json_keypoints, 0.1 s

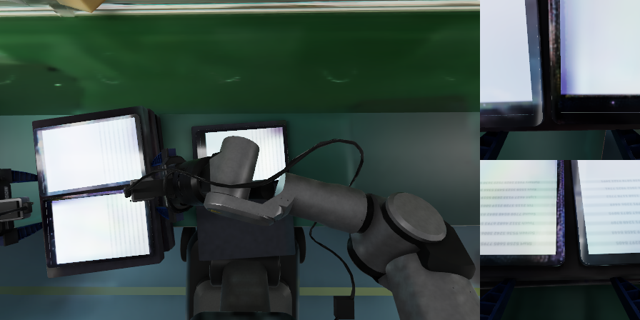R 262 204 118, -9 69 -72, 99 12 0, 99. L 227 491 121, 4 -27 -96, -99 -13 0, 99. Camera 300 -1 734, 4 1 -100, -1 -100 -1
{"right": {"points": [272.5, 121.1, 204.4, 202.9, 196.6, 118.4, 321.2, 211.2, 118.0]}, "left": {"points": [222.9, 523.6, 236.1, 168.4, 483.8, 120.4, 286.5, 498.8, 120.8]}}

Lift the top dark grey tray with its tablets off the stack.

{"right": {"points": [269.7, 120.8, 224.3, 199.8, 199.2, 140.9, 318.4, 214.0, 141.1]}, "left": {"points": [226.0, 502.2, 246.3, 171.5, 457.9, 131.9, 290.9, 472.0, 132.7]}}
